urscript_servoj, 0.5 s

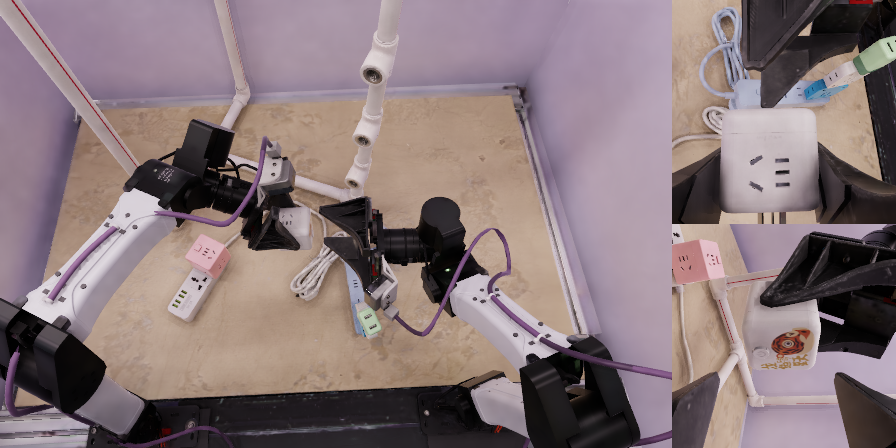R joints 19 78 35 32 -68 -88, 288 -51 223, 5 100 -7, 20 6 98, 85. L joints -27 100 90 -46 59 40, 295 5 225, -14 -89 -43, -98 6 19, 58. Camera -9 -49 909, 41 -2 -91, -5 -100 0
servoj([0.3292, 1.3624, 0.6189, 0.5655, -1.1869, -1.5387]) # right
rq_move(11) # right
servoj([-0.4673, 1.7470, 1.5703, -0.8076, 1.0335, 0.7045]) # left
rq_move(88) # left

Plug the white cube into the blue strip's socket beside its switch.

servoj([0.3292, 1.3624, 0.6162, 0.5664, -1.1893, -1.5387]) # right
servoj([-0.4679, 1.7381, 1.5621, -0.8052, 1.0295, 0.6992]) # left
rq_move(129) # left
